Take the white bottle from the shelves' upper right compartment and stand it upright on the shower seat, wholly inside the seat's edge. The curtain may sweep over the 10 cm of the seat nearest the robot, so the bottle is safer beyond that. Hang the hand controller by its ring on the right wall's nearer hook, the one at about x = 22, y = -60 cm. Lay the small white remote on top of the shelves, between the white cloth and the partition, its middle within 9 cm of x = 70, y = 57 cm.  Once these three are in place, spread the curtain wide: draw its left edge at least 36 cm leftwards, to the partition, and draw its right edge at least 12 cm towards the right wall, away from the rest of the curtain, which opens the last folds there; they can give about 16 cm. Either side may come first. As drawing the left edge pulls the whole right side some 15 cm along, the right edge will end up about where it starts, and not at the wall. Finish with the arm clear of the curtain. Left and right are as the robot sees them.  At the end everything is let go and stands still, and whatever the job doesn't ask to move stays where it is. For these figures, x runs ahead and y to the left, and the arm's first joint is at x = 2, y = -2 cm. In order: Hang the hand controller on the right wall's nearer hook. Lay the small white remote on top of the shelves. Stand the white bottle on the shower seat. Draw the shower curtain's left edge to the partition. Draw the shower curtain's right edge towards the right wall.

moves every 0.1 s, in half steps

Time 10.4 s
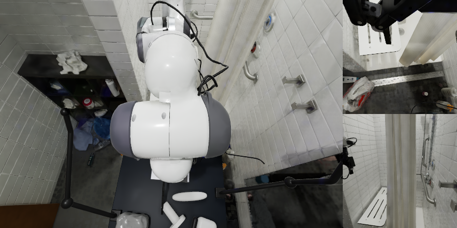C562 R509660395507600493402508519088e502571281

R520512485499508506500
R542522471498514512500
R570538449499524520500
R588546431500532526500
R603552409506538531500
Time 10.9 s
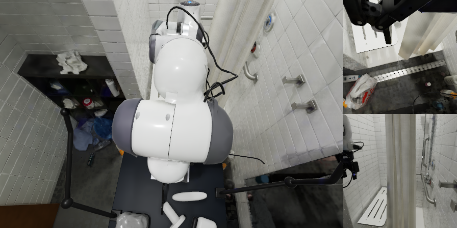C562 R520666388498599489405501531088e502572280

R609556394510544534500
R609554380516548532500
R604552371518552531500
R595544364521554525500
R590536357520554519500
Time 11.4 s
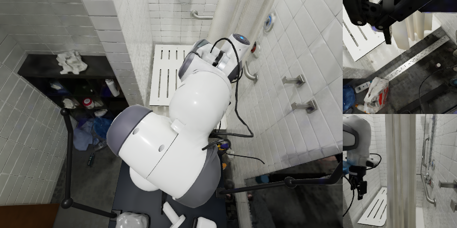C562 R543677365475597498423482561088e497576270

R583528350519554511500
R576522343517556506500
R563514335514558502500
R550508327510558501500
R532504323508560499486
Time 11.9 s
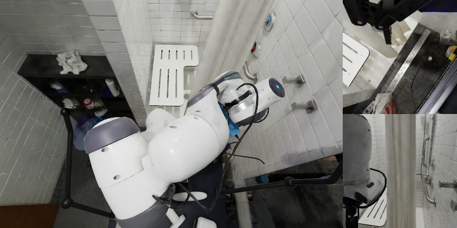C562 R558682334473595515453474585087e478584265

R518504321505560497486
R500510320505562497489
R486518320502562498500
R470526324502562502500
R459532329501562504500
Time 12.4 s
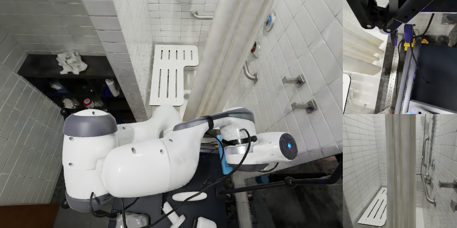C562 R560685299481595525493473596074e457591273

R442536335499562504500e419534574
R429536337497560506500e431528577
R413532341493560505500
R404524346491560505500
R391516352489558507500
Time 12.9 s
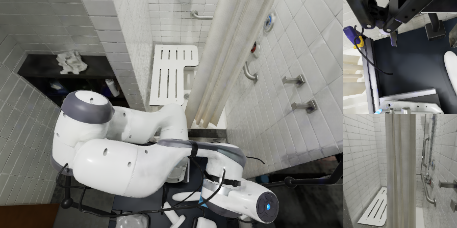C562 R546693269488595528531477592074e446594289

R380510356487556508500
R371504363485554510500
R363500368482554512500
R353498377482552514500
R346498386480550513500
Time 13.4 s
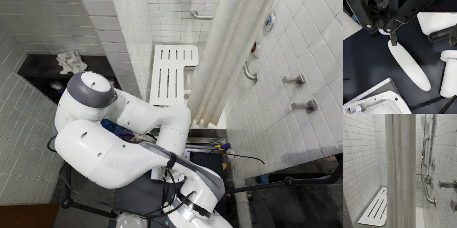C562 R522695244491597521560489579074e442595306

R351522407482544516500e494508562
R358544428484538516500
R406570465490524511500
R448586493493514505500
R481566504495508503500
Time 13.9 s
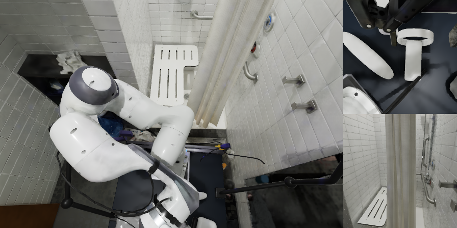C562 R502704234489598515574498568074e441596314

R495542505497504504500
R498518500
R497508494
R497506492
R499506492
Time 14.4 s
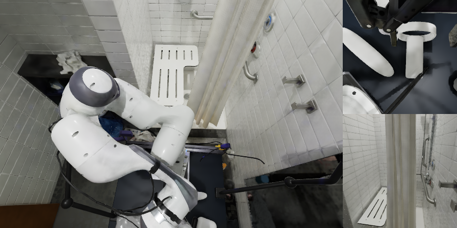C562 R502707235488598515574499567074e442595313

R499506494
R501504496
hold
hold
hold
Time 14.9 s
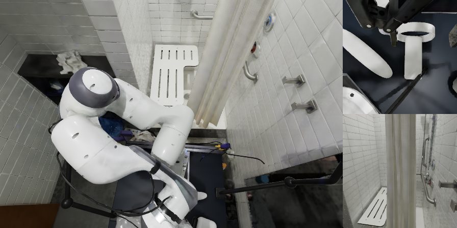C562 R502708235487598515575500566074e442595312

hold
hold
R494528501500500500487
R489558505500502500487
R488582511500502500490
R488592514
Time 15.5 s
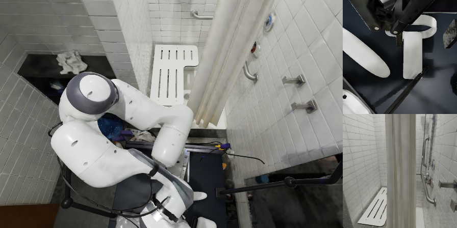C562 R500716235488598514575499566061e442595309

R488594516
R488590514
R490586515
R490584515
R490568511
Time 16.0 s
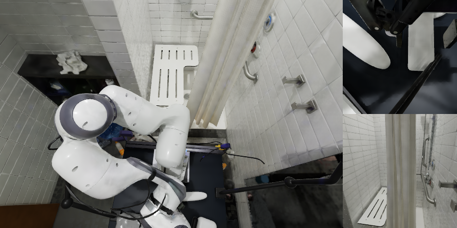C562 R499733239488598514575499566061e443595298

R491554505
R492538499
R495528495
R495516493
R497506492
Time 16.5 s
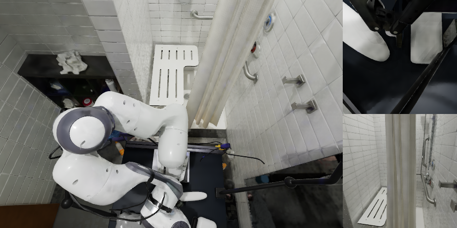C562 R498740240487598515575500566061e442597292

R499502492
R499500492
R501500494500502500460
R501500492500502500460
R501500494500502500460
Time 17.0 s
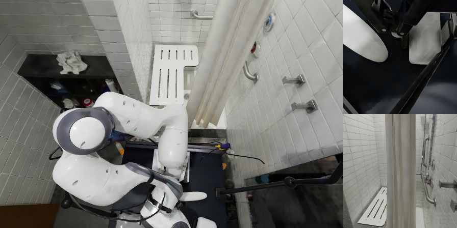C562 R498740240487598515575500566045e442597292

R501500496500502498460
R502500498500502498460
R502500498500502498460
R502500500500502498460
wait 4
R502482500
R502464500
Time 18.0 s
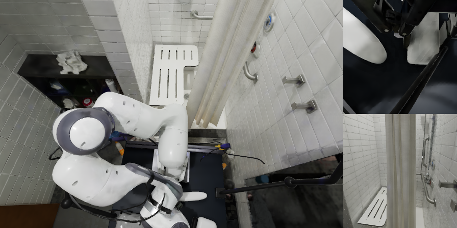C562 R498740239488598514576500565042e442597293

R502430500
R501404506
R494422515504494503490
R491452525503492505490
R490482531505492505490
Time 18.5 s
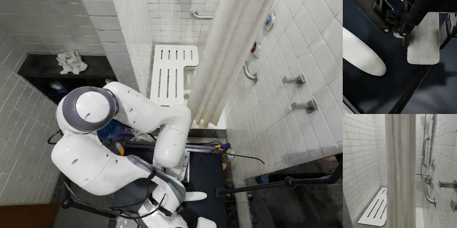C562 R498728236490599512578500563042e444594302

R494492529507492505490
R496494528507492505490
R495494524507492505490
R495496520505494505490
R494498513
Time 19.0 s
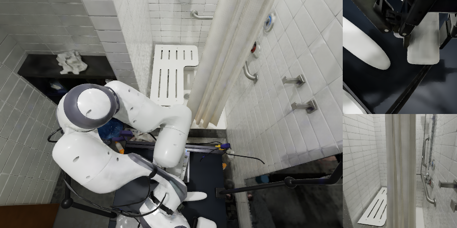C562 R498727239489598514576499565042e444593304

R495500507
R495500503
hold
hold
hold
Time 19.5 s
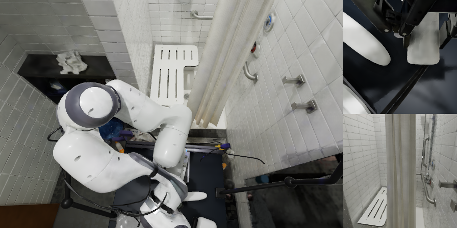C562 R498727240487598515576500565042e445592304

hold
hold
R525486506502496500490
R551474513506494501490
R581456529510488501490
R603444540512482504490
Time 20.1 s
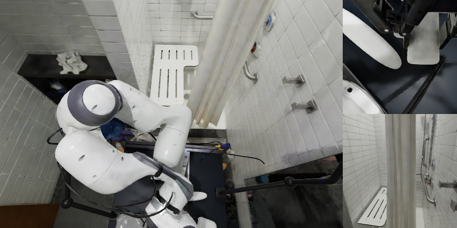C562 R504723242486597518573498568042e447590302

R624428553514478504490
R639418563512476504490
R643410574508476501490
R644408584506476499490
R637406593503476496490
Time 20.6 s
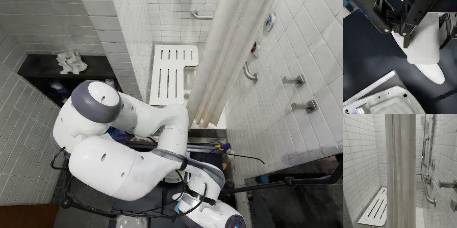C562 R530708255481596522560494580042e450589293

R632406601501476494490
R626406610497476490490
R621408618496476487490e489542422
R614414629492476485490e493542418
R607418636490476483490
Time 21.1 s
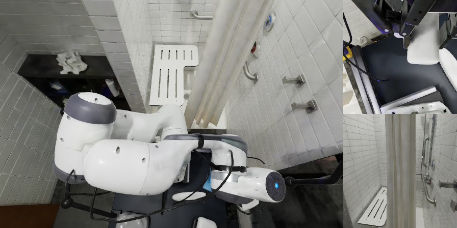C562 R553692276483597517543492590042e452591282

R601428647489476480490
R594436652487476478490
R595450658487476476490
R599460661489476476490
R603470659491478479490
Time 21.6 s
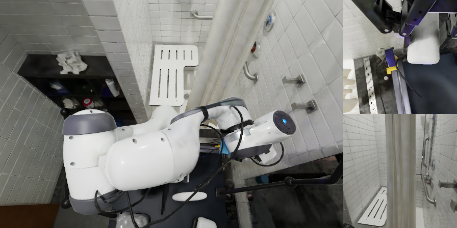C562 R571682305494600507524494597042e462589271

R608478656490480483490
R619484651490482486490
R629488649489484488490
R642494645489486488490
R650498640487486488490
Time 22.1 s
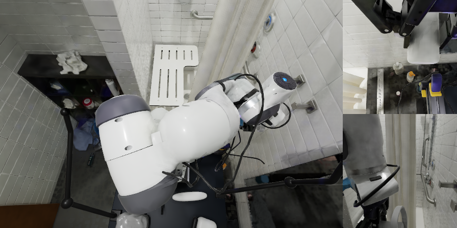C562 R589679334504600505508495600042e487576275

R661502621487490490490
R669506606489492490490
R664506567491496493490
R655504531493498495490
R616500508494500497490
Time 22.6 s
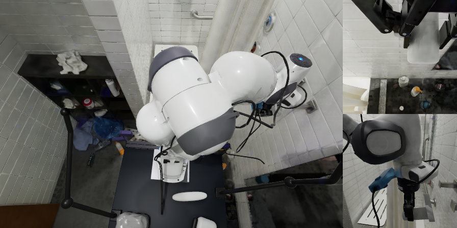C562 R613681349507600501504499600042e511568296

R577494498
R544490502
R526488504
R518488504
R516488502
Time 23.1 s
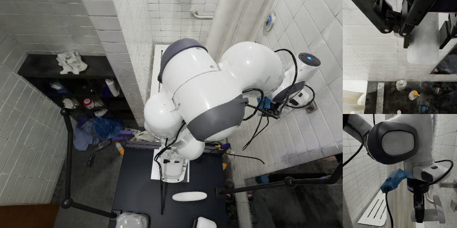C562 R619681349508600499504501600042e516567302

R512490502
R508494501
R504496501
hold
hold
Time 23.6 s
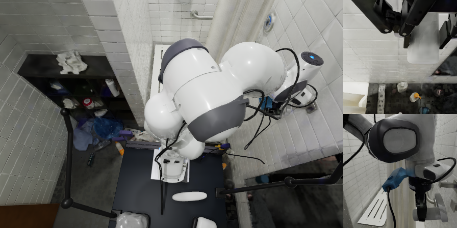C562 R621679350509600500504500600042e516568302

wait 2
R520502499
R541502497
R561502496
R573502498
R579504499
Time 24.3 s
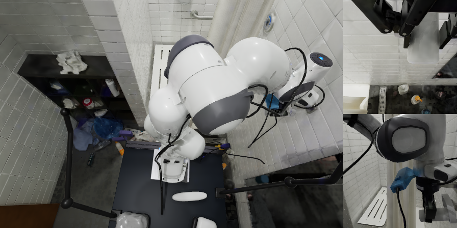C562 R628679349509600501504498600042e520568306

R577504500
R559506500
R551510499496500497490
R541514497497500495490
R537514497499500494490
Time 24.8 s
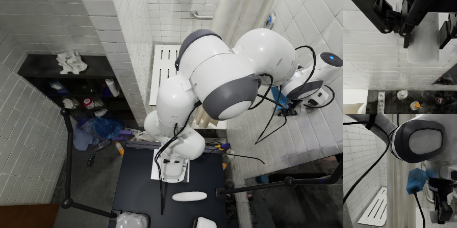C562 R637680349510599500503500600042e526570315

R533514496499502494490
R525512495
R523512495499502490490
R523514495500500486490
R521516495498500482490
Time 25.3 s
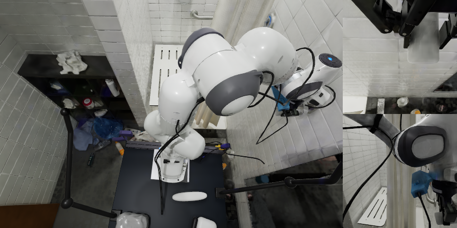C562 R642681350515599500503500600042e527570317

R515520492499500480490
R510518489498502482490
R501514490498504488528
R497508492499504492528
R495504493499504496528
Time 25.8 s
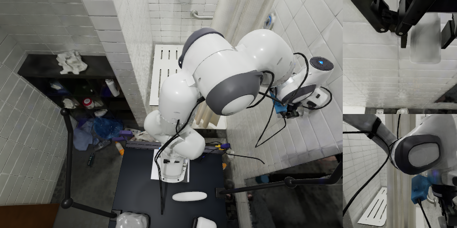C562 R645683349523597500502500600055e528571318

R493504493501504496520
R491504493500504498511
R491504495
R491502495
R492500497
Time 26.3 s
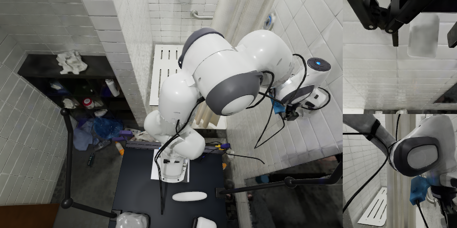C562 R644684349524597499504500600070e527570317

R494496497
R496496499
hold
hold
hold
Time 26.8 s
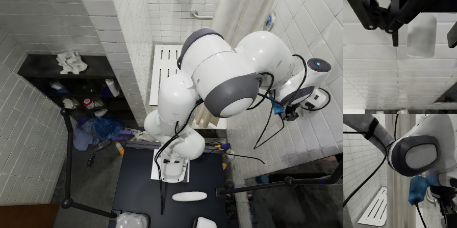C562 R644683348524597500504499600070e527570316

hold
hold
hold
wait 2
R497472504
R491444507
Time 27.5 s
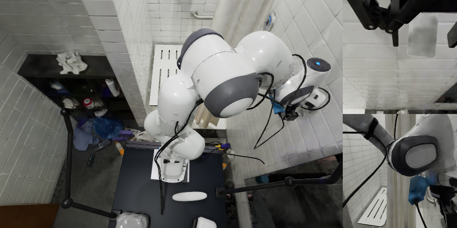C562 R644682349524597499503500600070e526570315

R479400503
R468366500
R431356474502498502500
R396362451501494504500
R361408422503488508500
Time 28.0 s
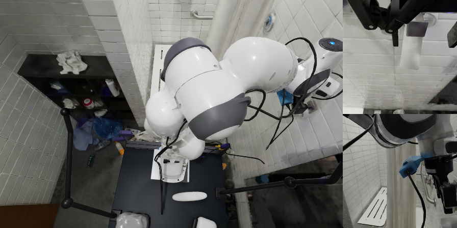C562 R636661345524597497501502600070e515568300

R338454403505484511500
R329506392502482514500
R327538390502480514500
R331560392500480516500
R337570393498480516500
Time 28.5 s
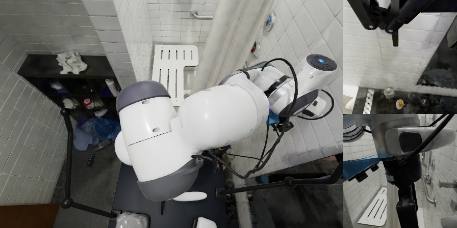C562 R609663323516599496495505600070e492574277

R343576396496482516500
R349578397496484518500
R353578393497488520500
R358576390497490522500
R364572385501494524500
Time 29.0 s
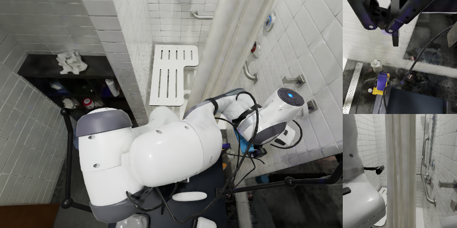C562 R583677300504599489490511599070e470585269

R369570383502496527500
R373566380506500531500
R375564378509502536500
R378560374512504546500e480510511
R382558371513506554500e524478505
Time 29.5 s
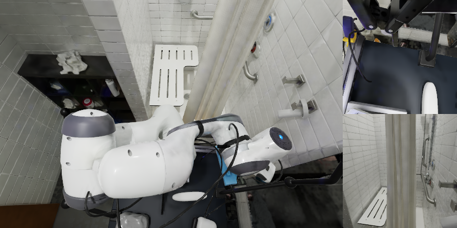C562 R559689275482598489492509599070e457591272

R389558370512506562500
R396556363511506568500
R403566372509504568500
R409576383505504565500
R426582419501500549500
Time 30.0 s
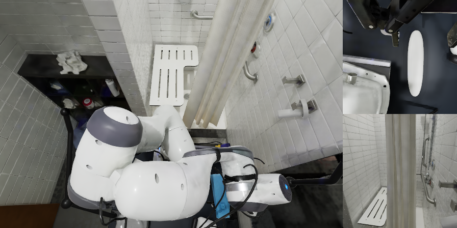C562 R540703256450587499496499600070e469584271

R447586448498498532500
R468560467496496518500
R483532477496498512500
R492514483499498506500
R498508486
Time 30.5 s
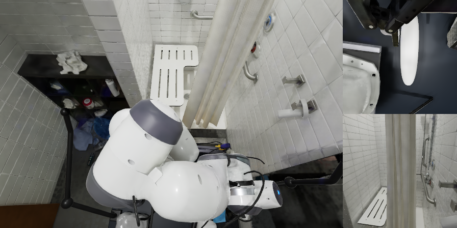C562 R534711252442581496495501600070e485577272

R502506488
R501506490
R501502490
R503500490
R503498492
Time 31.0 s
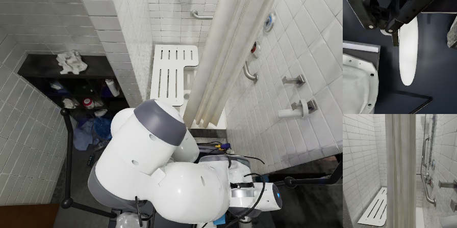C562 R534712251442581497495500600070e486577272

R503498496
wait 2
R499500504
R501500504
R501500504
R501500504
R499500504
R499500504
R499500504
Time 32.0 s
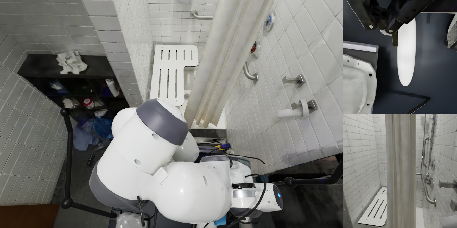C562 R534712250441581497494500600070e487577272

hold
hold
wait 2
R489526505500500500491
R477554509500500500491
R466574510500500502493
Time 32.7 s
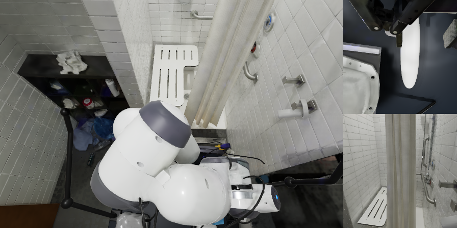C562 R533716252443582500496497600061e489577271

R457584506495498503500
R455586502493496505500
R458580500490496503500
R462576501490496503500
R465574503492498501500
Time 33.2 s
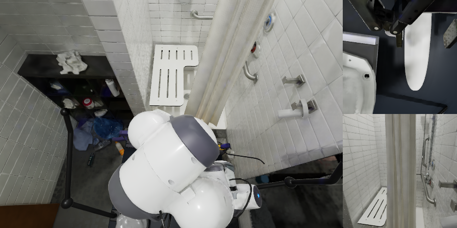C562 R525731253441581499495498600061e498578265

R473564506494500499500
R482558512
R492548513
R498540512
R505530507
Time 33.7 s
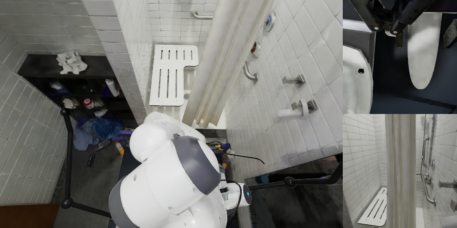C562 R520739254440580498495498600061e499583258

R510520503
R510514499
R510512497
R508512497494500497460
R508512497494500497460
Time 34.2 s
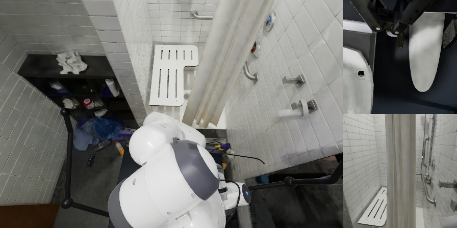C562 R521740254441581498495499600053e498584257

R508510499496500497460
R506506501498500500460
R504504501500500500460
R504506501500500498460
R504506501500500498460
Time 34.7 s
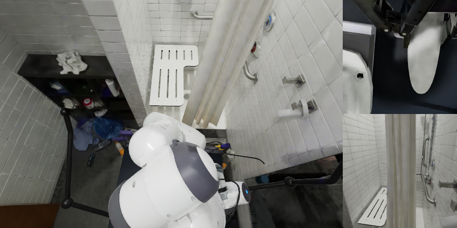C562 R521740254441581497495500600043e498584257

R504506501
R504506501
R504506501
R504506501
R504486501
R504468501
R508436487
R505404476
R491416477
R472444484499496508490e525442594
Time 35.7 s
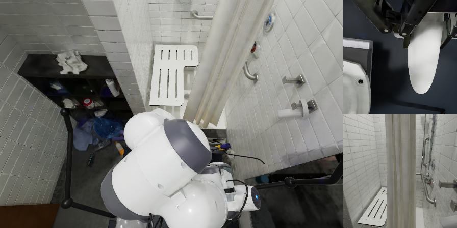C562 R527730250444583498497501600043e495579266

R464474499501494510490e530466559
R470490512503496508490
R478494515505498505490
R482494514505498505490
R485494508
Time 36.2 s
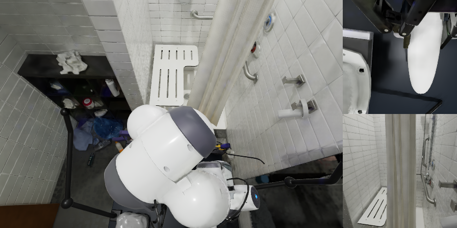C562 R524728251442581498496500600043e497576270

R490496503
R494498499
hold
hold
hold
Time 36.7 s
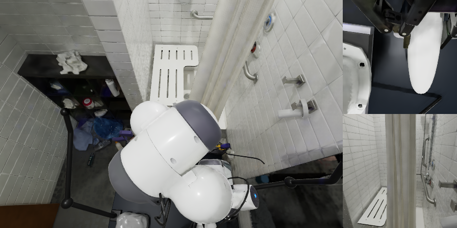C562 R522728251441581497495500600043e499574273

R504500503
R504500503
R504500501
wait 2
R520488513511490495490
R539474526521480493490
R561446545534464487490
R571426558543454484490
R579396573546446474490
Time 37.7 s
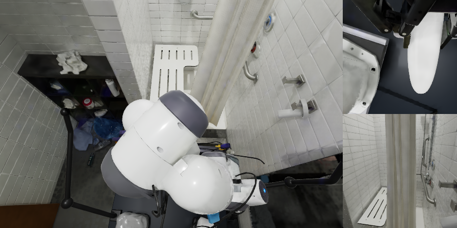C562 R532720256445583498475485596043e491575276

R583376584547442464490
R581354598544436456490
R576340609541432449490
R567338630533426452490
R559342645526418455490
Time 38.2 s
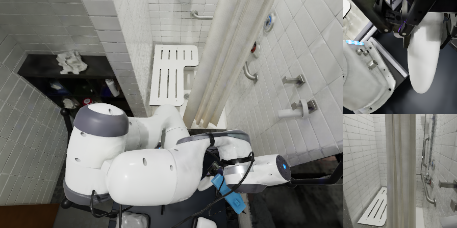C562 R548694274464593500434474570043e462588272

R539368669514410472490
R525394687502404484490
R491428699490398497490
R464452701481394505490
R428472690477394509490
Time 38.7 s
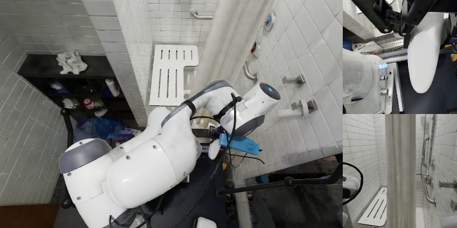C562 R550676311479596484403481517043e465597258

R403484677475396509490
R382496657473398502490
R369504646476398499490
R358510636481400493490
R351516633485402492490
